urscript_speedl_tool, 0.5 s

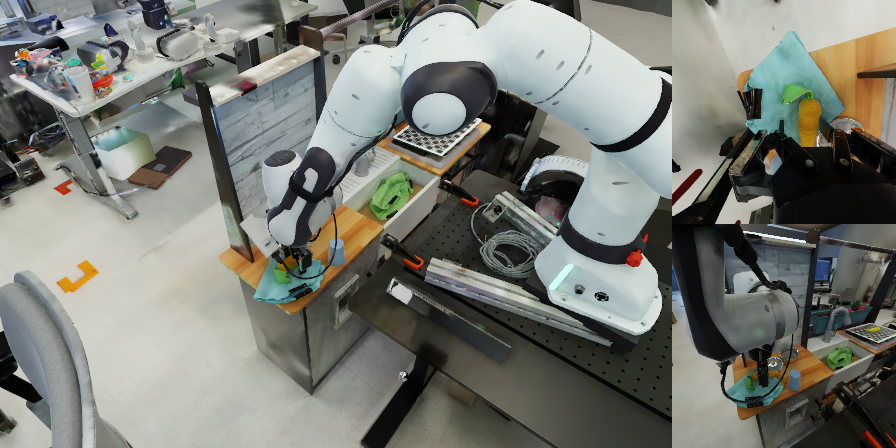R -112 871 731, 2 100 0, -60 2 80, 62. Camera 898, 0 70 71, 100 0 0

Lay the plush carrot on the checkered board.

speedl(in_tool([0.001, -0.001, -0.001, 0.00, 0.00, 0.00]), a=5)
rq_move(226)
